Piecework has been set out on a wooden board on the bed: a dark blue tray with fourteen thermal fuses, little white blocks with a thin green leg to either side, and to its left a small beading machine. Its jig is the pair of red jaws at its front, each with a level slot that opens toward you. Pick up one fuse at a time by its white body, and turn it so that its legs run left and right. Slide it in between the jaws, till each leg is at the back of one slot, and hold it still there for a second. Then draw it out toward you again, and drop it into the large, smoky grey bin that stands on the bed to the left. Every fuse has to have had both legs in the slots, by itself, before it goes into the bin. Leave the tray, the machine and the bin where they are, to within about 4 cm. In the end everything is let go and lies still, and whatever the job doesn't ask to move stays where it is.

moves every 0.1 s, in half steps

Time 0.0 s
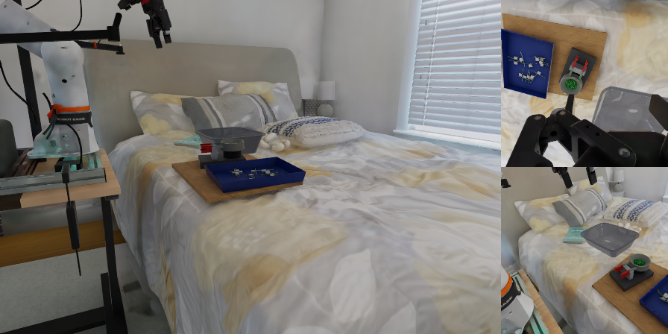C515 R423471560521598502443510581089e294414521

R510508493501506502460
R521516488503510501460
R540530476503520503460
R555540467506526504460
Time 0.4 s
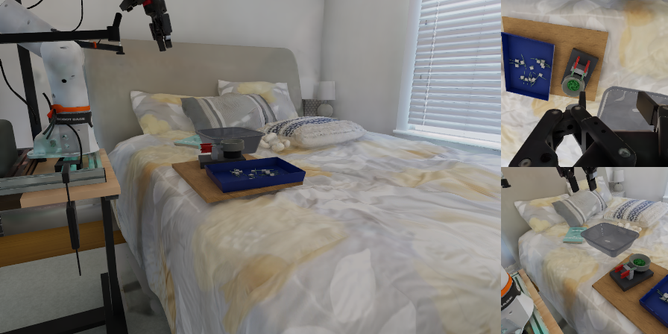C515 R425473558520598502447509584060e296412522

R569550458507532506464
R576554455505536506474
R579556456505538506484
R581554455505538506495
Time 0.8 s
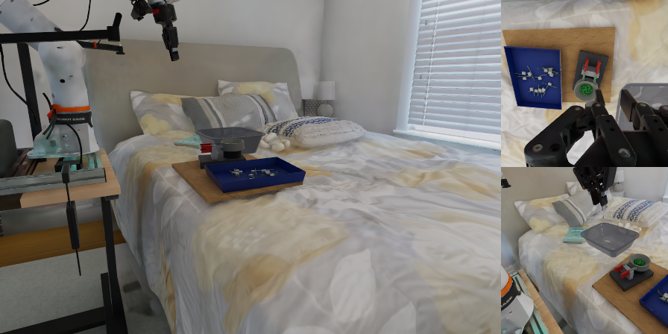C515 R434482552518598502461505592028e304406527

R583550456505538506500
R583546456505538506500
R585546455505538506500
R588546456506540508500
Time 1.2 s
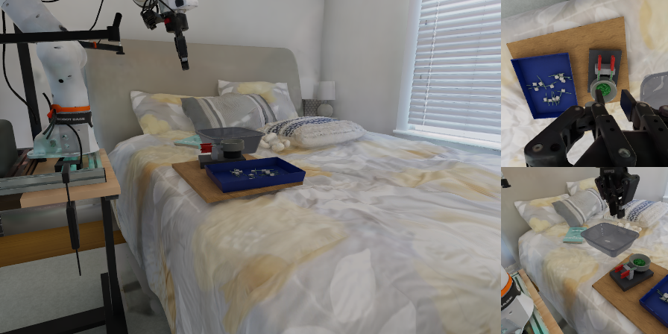C515 R444490546516599501479502598028e317400531

R586548457506538508500
R587548459506540508500
R589550458507540506500
R587550459507540506500
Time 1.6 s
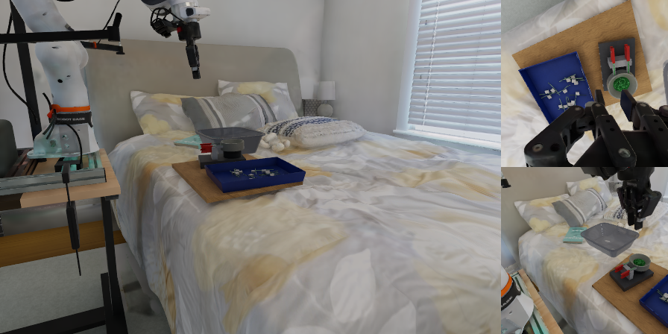C515 R455497539513599501497500600028e332396535

R589550458507540506500
R589550458505540506500
R589550458505538506500
R589552458505538506500
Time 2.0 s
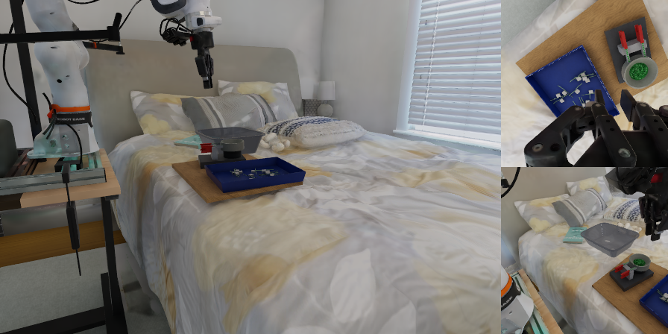C515 R465505533510599500516498599028e347396537

R591552457505540506500
R591552457505540506500
R591552457502540505500
R591554457502540505500
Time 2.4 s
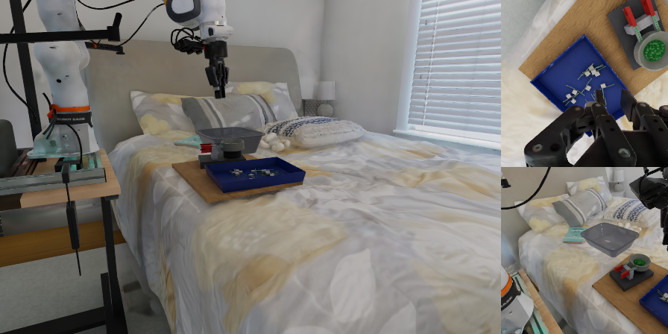C515 R476513527507600500534497594028e362398538

R591554457502538505500
R590554456502540505500
R592554455502540505500
R590554456502540505500
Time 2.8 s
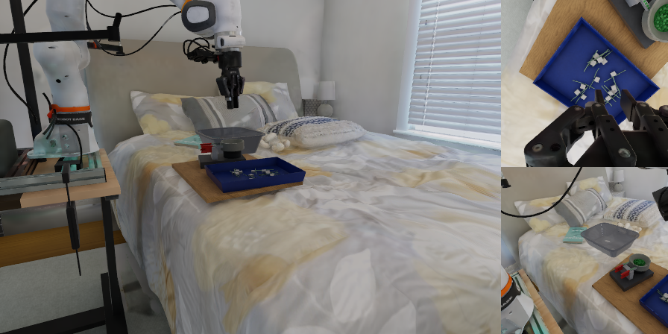C515 R486521521505600500551498586028e377403539

R591554457502540505500
R589556458503540507500
R581552462503536507500
R562540472503528507500
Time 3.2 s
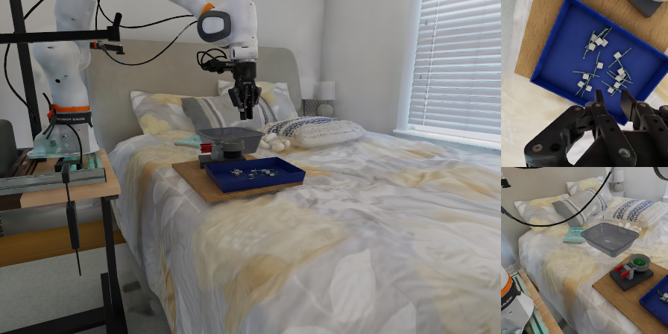C515 R497529515504600500566498576028e390410539

R555534480502524505500
R548528490502522505500
R541524495502520505500
R533520496502518505500
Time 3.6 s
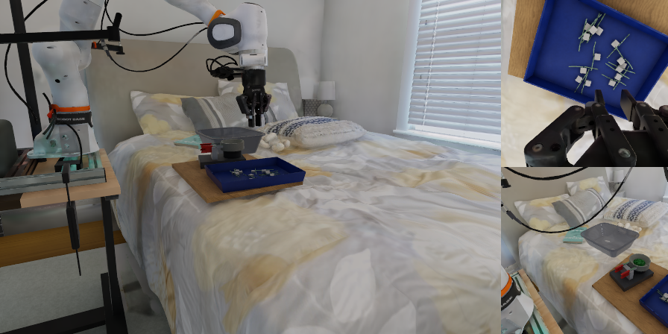C515 R503534513503600499572499569028e397416539

R528518499502516505500
R524516500502514505500
R521514502502512505500
R519514503502512505500
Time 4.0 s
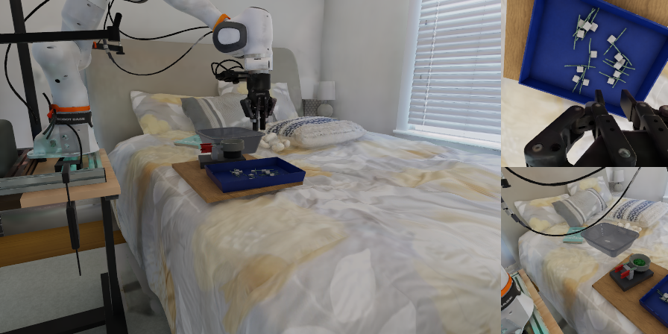C515 R506537513501600499576500565028e400419539

R512508503502510504500
R510504502502506504500
R505500502503504503500
R503498503
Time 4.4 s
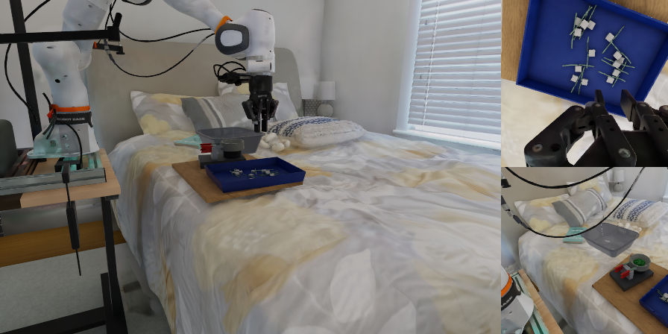C515 R508538513501600499577500564028e402421539

R503502503503504503500
R505506502
R507508501
R507508501
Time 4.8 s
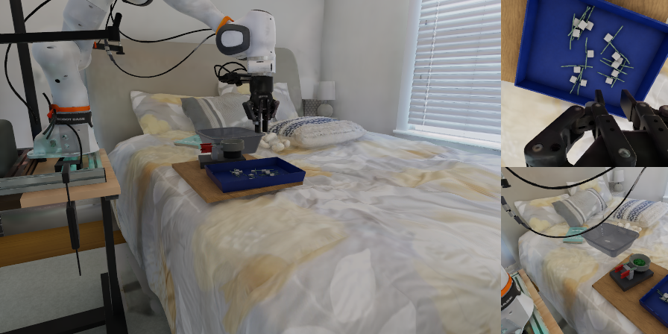C515 R508538513501600500577500563028e402421539

R504506500
hold
hold
hold
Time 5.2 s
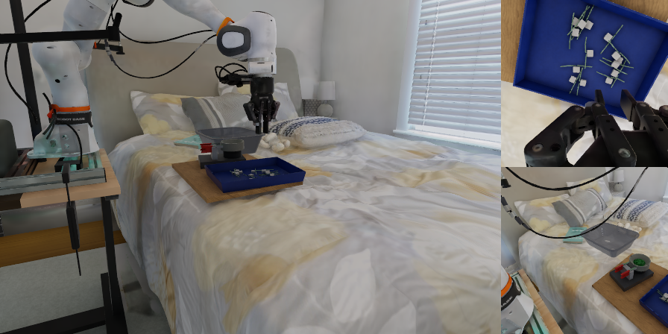C515 R508539513501600500578500563028e403422540

hold
hold
hold
hold
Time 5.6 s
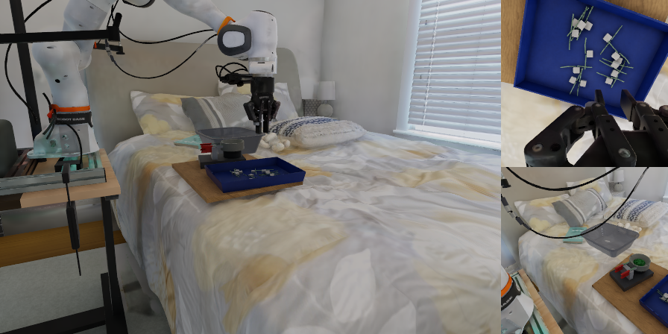C515 R509539513500600500578500562028e403422539

hold
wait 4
R490514502
R479528503
R462552504497500497500
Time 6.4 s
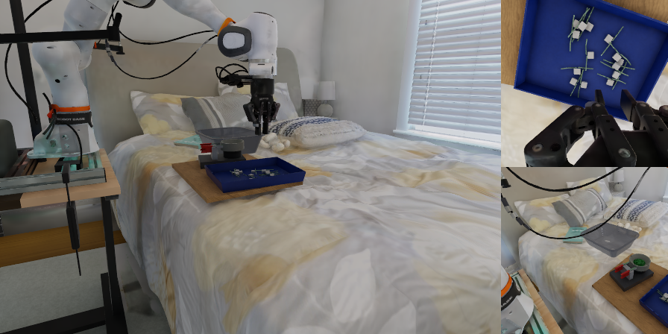C515 R508541513499600500578500562028e403423540

R448570506498500495500
R442578506497500493500
R441582509497500493500
R446576511497498493500
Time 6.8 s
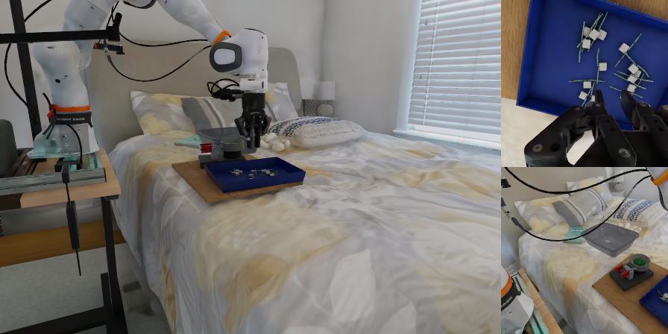C515 R501552513500600499579501561028e404423540

R453568512497498493500
R460556513499496492500
R479544516499496492500
R494534516499496494500
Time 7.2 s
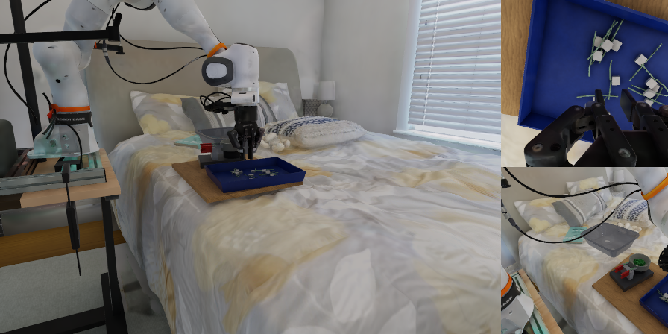C515 R496561514501600497580501560028e405424541

R504526518501494493500
R509522516501496493500
R511520515501496493500
R512520512499494494500
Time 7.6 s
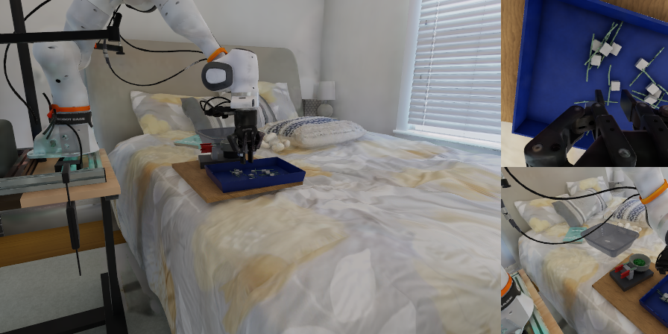C515 R496564515502600497580500560028e406426542

R511514510500494496500
R511510510500494496500
R510504509500496496500
R509502509500496496500
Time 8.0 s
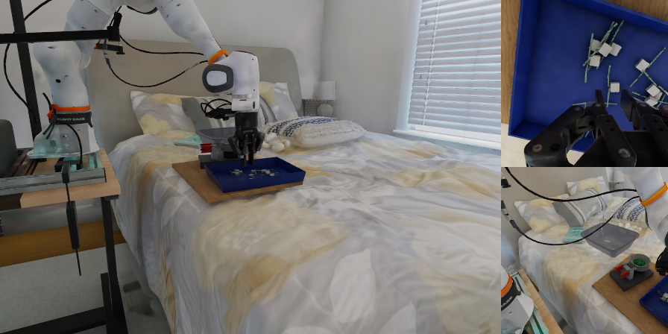C515 R497566515502600497580500561028e407427542

R509506509500496496500
R511510510500496496500
R510512509500496496500
R510510507
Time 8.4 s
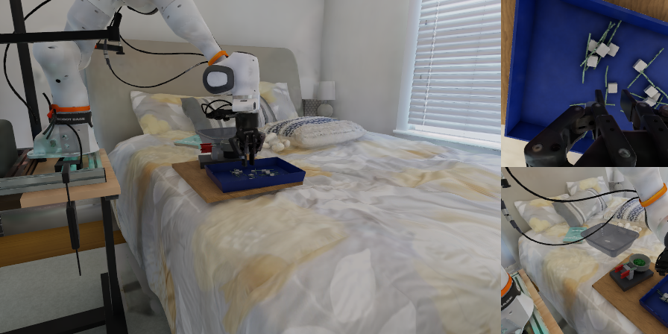C515 R497567516503600497579500561028e407428542

R509508505
R507504506
R507502506
R507502506
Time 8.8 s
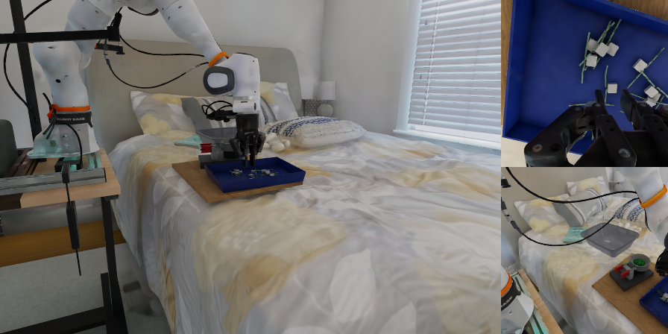C515 R498567516503600497579499561028e408428542

R505502506
R504502505
hold
hold
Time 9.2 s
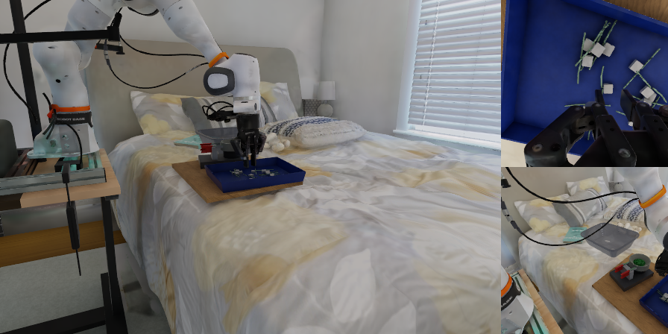C515 R499567517504600497579498562028e408428542

hold
hold
R497500497
hold
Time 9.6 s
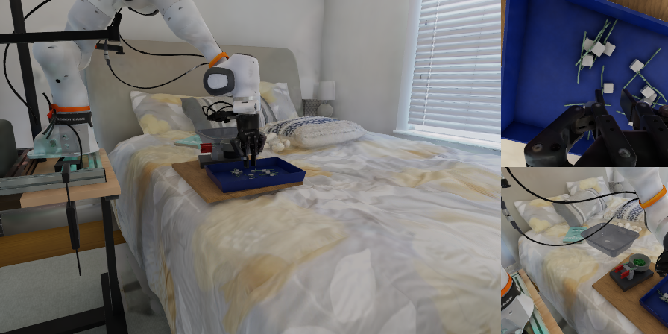C515 R499568516505600497578498562028e408428542

hold
hold
hold
R497498503
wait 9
R500500500
R500502500
hold
hold
hold
hold
R502510499
R504520498
R504528498
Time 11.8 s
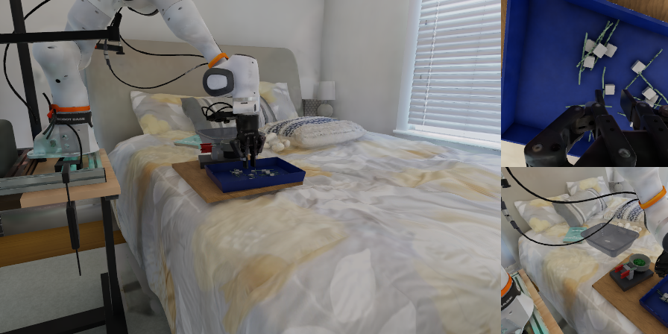C515 R498568516504600497578498562028e408429542

R505534498
R507536497
R509536496
R511534495
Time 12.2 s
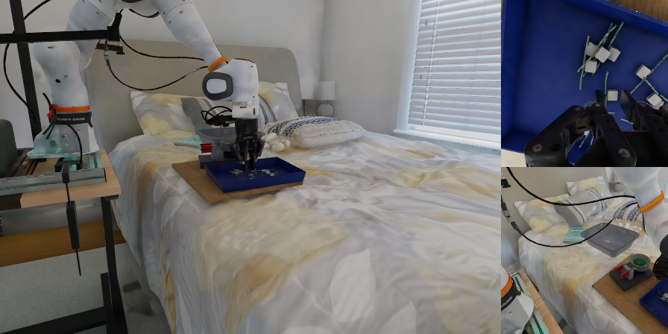C515 R498572517504600497578499562028e409430542

R511530495
R513526494
R515524493
R515520495
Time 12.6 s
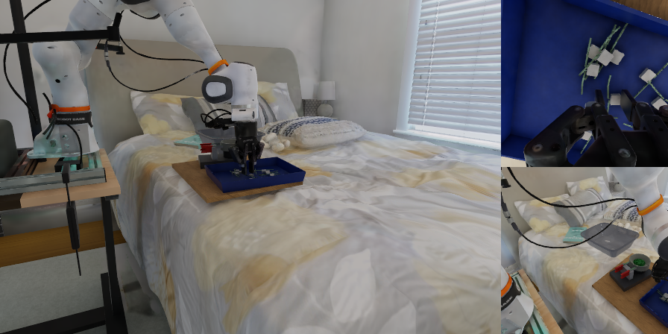C515 R497574517504600497579499562028e410431542

R517516494
R517514494
R517514494
R517514494
R517514494
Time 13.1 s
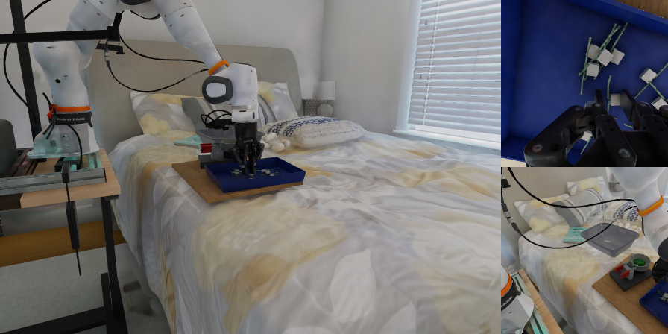C515 R498574516504600497579498562028e410432542

R515512495
R510510498
R506506499
hold
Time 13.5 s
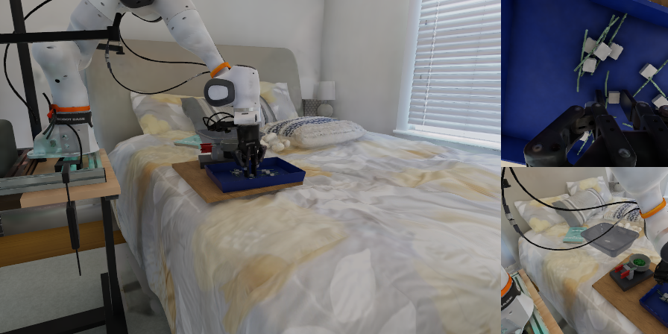C515 R500576516505600497578498562028e412434541

hold
R496498502
R495498502
R495498502
R494498501
R494498501
R494498501
R494498501
R495498502
R495498502
R494498501
R495498502
R496498502
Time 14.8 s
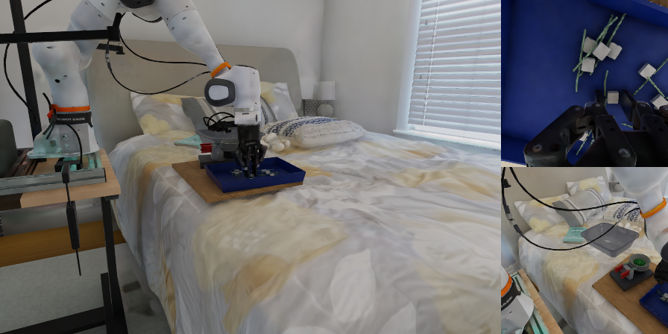C515 R500576516505600497578498562028e412434541

R496498500
R498498501501500502472
R498498501500500500472
R499498498500500500476
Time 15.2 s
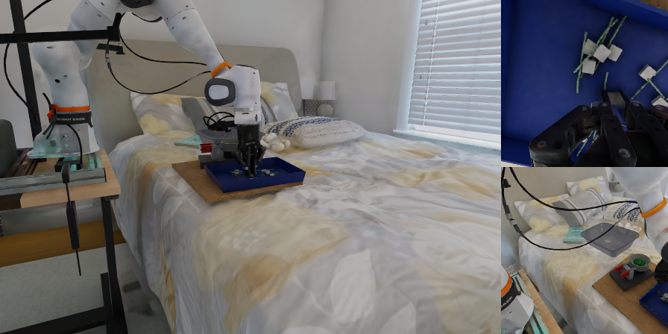C515 R499576516504600498578498562016e412434541

R501498497500500500484
R501498497500500500484
R501498497500500500484
R491486500
R483474501
R483456501
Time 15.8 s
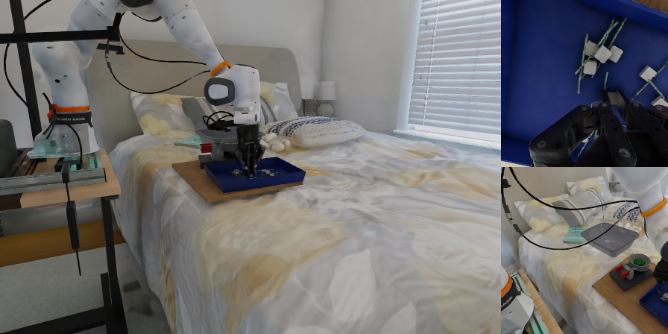C515 R498575516504600498579498562016e411433541

R487440499
R491416500
R492398497
R492418497496462500490
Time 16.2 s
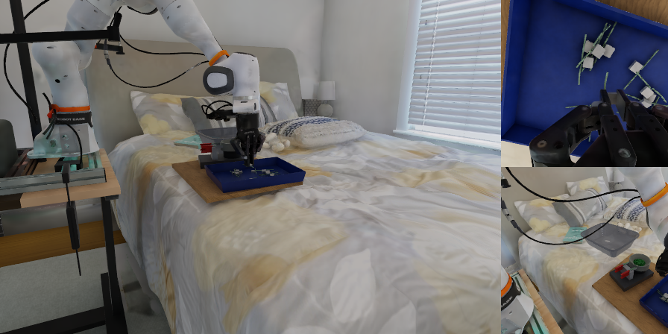C515 R498565517504600500578497563016e407427541

R490446498492424501490
R489474496489396500490
R489494496490384502490
R495500494492378501490
